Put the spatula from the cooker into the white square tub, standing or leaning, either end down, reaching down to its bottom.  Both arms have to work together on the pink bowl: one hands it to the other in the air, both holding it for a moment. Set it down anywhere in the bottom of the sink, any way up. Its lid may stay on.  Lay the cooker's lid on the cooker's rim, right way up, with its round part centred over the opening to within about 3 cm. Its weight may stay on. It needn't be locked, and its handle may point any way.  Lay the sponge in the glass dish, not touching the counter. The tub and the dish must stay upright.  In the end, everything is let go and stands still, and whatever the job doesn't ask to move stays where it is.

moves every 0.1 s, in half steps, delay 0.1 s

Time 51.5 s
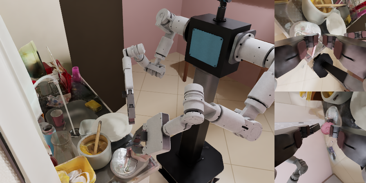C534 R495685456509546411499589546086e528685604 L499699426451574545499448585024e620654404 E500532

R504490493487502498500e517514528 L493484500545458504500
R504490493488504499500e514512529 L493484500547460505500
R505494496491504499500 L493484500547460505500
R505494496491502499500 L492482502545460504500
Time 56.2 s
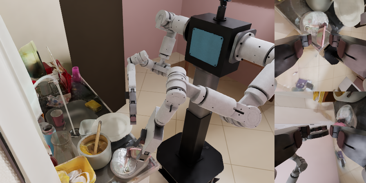C534 R498679453505525403501597525086e539690615 L507701418476593526520478595076e608630400 E500532

Le494504508
Le497504508
hold
hold
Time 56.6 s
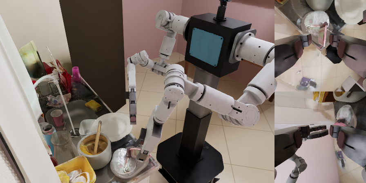C534 R498679453505525403501597525086e539690615 L507701417477594524522481596076e607629401 E500532

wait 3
L495520511
L488540521
L487556530498498499500
L486562532
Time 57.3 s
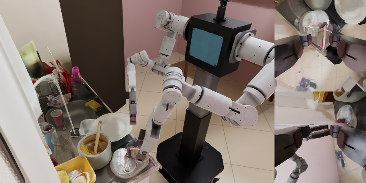C534 R498679452505525403501597525086e539690615 L506706419477594524522482596076e606632403 E500532

L490556529
L493546522
L493538517
L494534516
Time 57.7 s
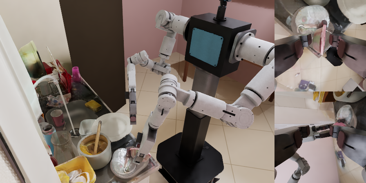C534 R498679453505525403501597525086e539690615 L503716425477594523522482596076e606637406 E500532

L497518508500500500460
L501504503500500500460
L499498502500500500485
L500500500500500500488
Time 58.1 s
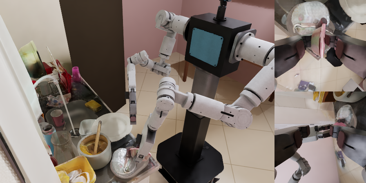C534 R498679453505525403501597525086e539690615 L503720426477594523522482596030e606639408 E500532

hold
hold
hold
hold
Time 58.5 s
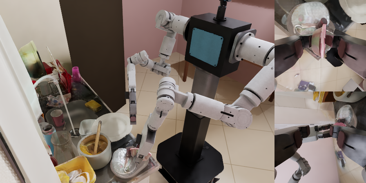C534 R498679453505525403501597525086e539690615 L503720426477594523522482596023e606639408 E500532

hold
hold
hold
hold
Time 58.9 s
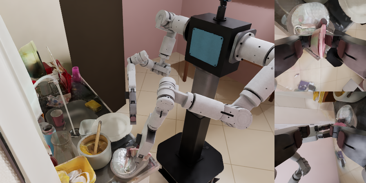C534 R498679453505525403501597525086e539690615 L503720427477594523522482596020e606639408 E500532

hold
hold
hold
hold
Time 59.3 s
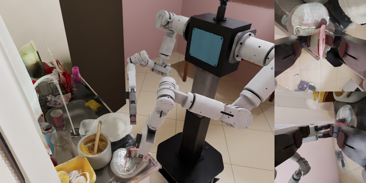C534 R498679453505525403501597525086e539690615 L502720427476594523522482596024e606639408 E500532

hold
hold
hold
hold
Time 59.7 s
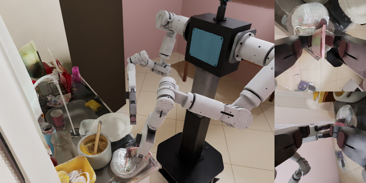C534 R498679453505525403501597525086e539690615 L502720427476594523522482596022e606639408 E500532

hold
hold
hold
hold
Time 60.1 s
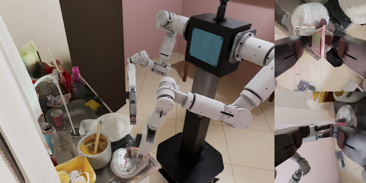C534 R498679453505525403501597525086e539690615 L502720427476594523522482596023e606639408 E500532

hold
hold
hold
hold
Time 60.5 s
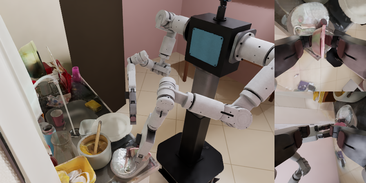C534 R498679453505525403501597525086e539690615 L502720427476594523522482596021e606639408 E500532

hold
hold
hold
hold
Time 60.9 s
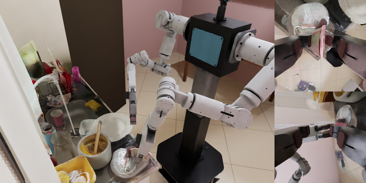C534 R498679453505525403501597525086e539690615 L502720427476594523522482596023e606639408 E500532

hold
hold
hold
hold
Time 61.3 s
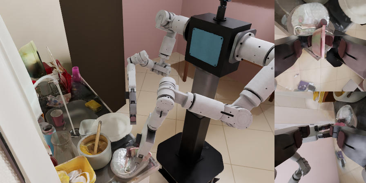C534 R498679453505525403501597525086e539690615 L502720427476594523522482596023e606639408 E500532

hold
hold
hold
hold
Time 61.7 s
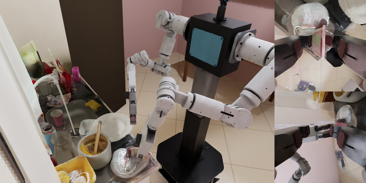C534 R498679453505525403501597525086e539690615 L502720427476594523522482596022e606639408 E500532

hold
hold
hold
hold
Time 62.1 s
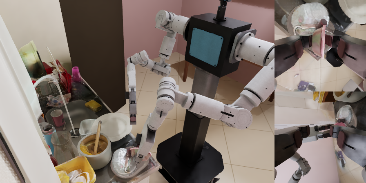C534 R498679453505525403501597525086e539690615 L502720427476594523522482596023e606639408 E500532

hold
hold
hold
hold
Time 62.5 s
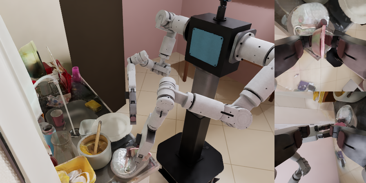C534 R498679453505525403501597525086e539690615 L502720427476594523522482596022e606639408 E500532

hold
hold
hold
hold
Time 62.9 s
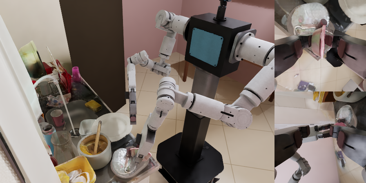C534 R498679453505525403501597525086e539690615 L502720427476594523522482596023e606639408 E500532

L500498500500500500505
hold
hold
hold
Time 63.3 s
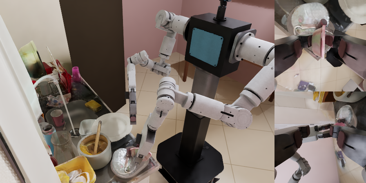C534 R498679453505525403501597525086e539690615 L502720427476594523522482596023e606639408 E500532

hold
hold
hold
hold
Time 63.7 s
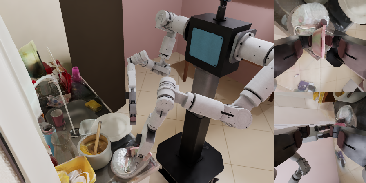C534 R498679453505525403501597525086e539690615 L502720427476594523522482596022e606639408 E500532

hold
hold
hold
hold
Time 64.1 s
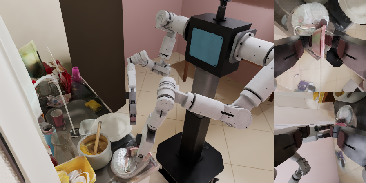C534 R498679453505525403501597525086e539690615 L502720427476594523522482596023e606639408 E500532

hold
hold
hold
hold
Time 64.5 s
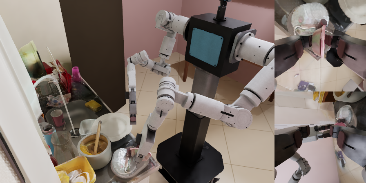C534 R498679453505525403501597525086e539690615 L502720427476594523522482596023e606639408 E500532

hold
hold
hold
hold
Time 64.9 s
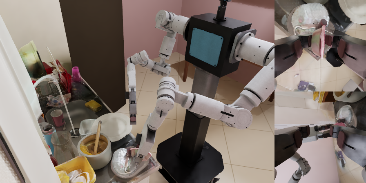C534 R498679453505525403501597525086e539690615 L502720427476594523522482596023e606639408 E500532

hold
hold
hold
hold
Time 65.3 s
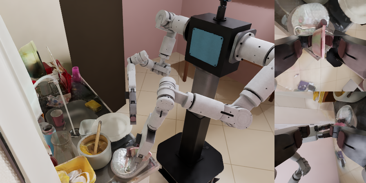C534 R498679453505525403501597525086e539690615 L502720427476594523522482596023e606639408 E500532

hold
hold
hold
hold
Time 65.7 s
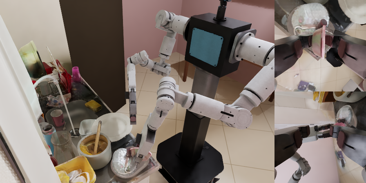C534 R498679453505525403501597525086e539690615 L502720427476594523522482596022e606639408 E500532

hold
hold
hold
hold
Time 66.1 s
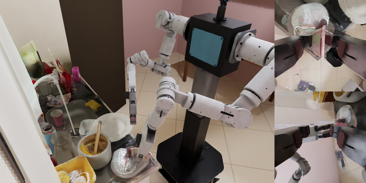C534 R498679453505525403501597525086e539690615 L502720427476594523522482596023e606639408 E500532

hold
hold
hold
hold
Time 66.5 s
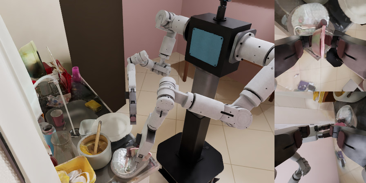C534 R498679453505525403501597525086e539690615 L502720427476594523522482596023e606639408 E500532

hold
hold
hold
hold
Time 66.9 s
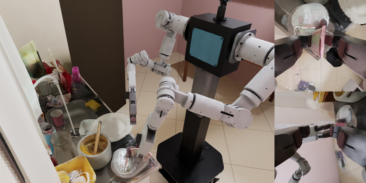C534 R498679453505525403501597525086e539690615 L502720427476594523522482596023e606639408 E500532

hold
hold
hold
hold
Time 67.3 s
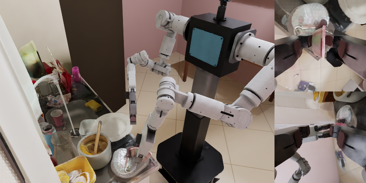C534 R498679453505525403501597525086e539690615 L502720427476594523522482596023e606639408 E500532

hold
hold
hold
hold
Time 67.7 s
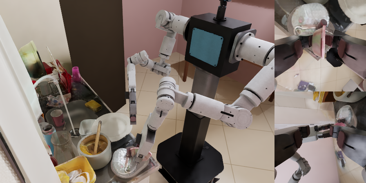C534 R498679453505525403501597525086e539690615 L502720427476594523522482596023e606639408 E500532

hold
hold
hold
hold
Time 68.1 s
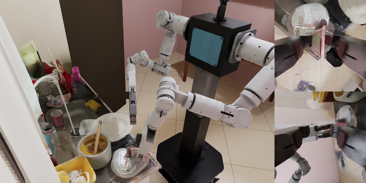C534 R498679453505525403501597525086e539690615 L502720427476594523522482596023e606639408 E500532

hold
hold
hold
hold
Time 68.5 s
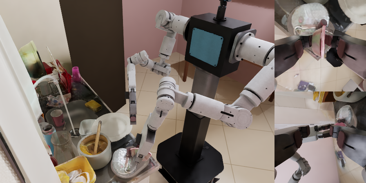C534 R498679453505525403501597525086e539690615 L502720427476594523522482596023e606639408 E500532

hold
hold
hold
hold
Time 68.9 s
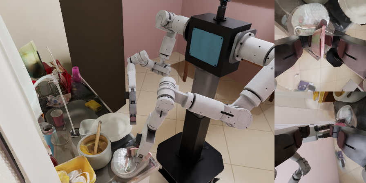C534 R498679453505525403501597525086e539690615 L502720427476594523522482596023e606639408 E500532

hold
hold
hold
hold
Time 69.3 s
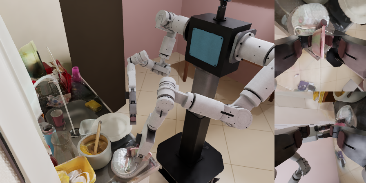C534 R498679453505525403501597525086e539690615 L502720427476594523522482596025e606639408 E500532

hold
hold
hold
hold
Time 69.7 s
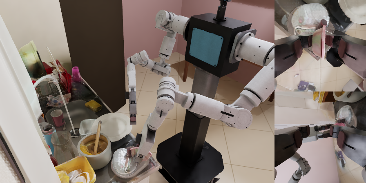C534 R498679453505525403501597525086e539690615 L502720427476594523522482596022e606639408 E500532

hold
hold
hold
hold
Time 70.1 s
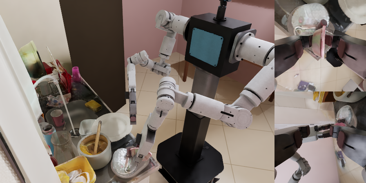C534 R498679453505525403501597525086e539690615 L502720427476594523522482596023e606639408 E500532

hold
hold
hold
hold
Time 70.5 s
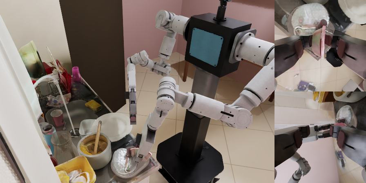C534 R498679453505525403501597525086e539690615 L502720427476594523522482596021e606639408 E500532

hold
hold
hold
hold
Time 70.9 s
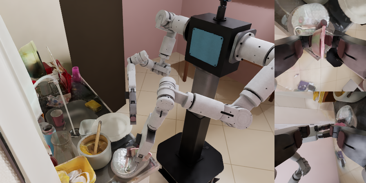C534 R498679453505525403501597525086e539690615 L502720427476594523522482596022e606639408 E500532

hold
hold
hold
hold
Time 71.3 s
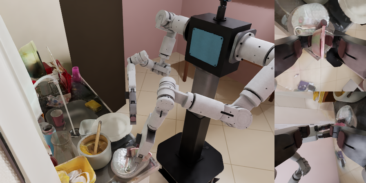C534 R498679453505525403501597525086e539690615 L502720427476594523522482596025e606639408 E500532

hold
hold
L505478496
L509458489
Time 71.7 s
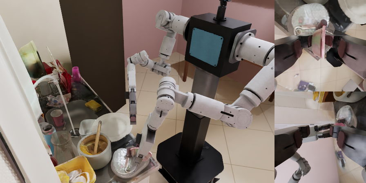C534 R498679453505525403501597525086e539690615 L503719427477594523522482596022e606639407 E500532

L510436485502500501500
L513424480504496501500
L507432486518482505500
L498444492532472510500
